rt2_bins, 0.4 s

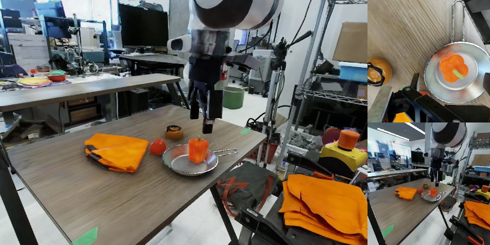R 549 18 94, 0 0 -100, -85 53 0, 88. Camera 257 421 300, 60 -70 -37, -74 -67 6

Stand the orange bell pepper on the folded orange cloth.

0 125 133 110 128 128 128 0
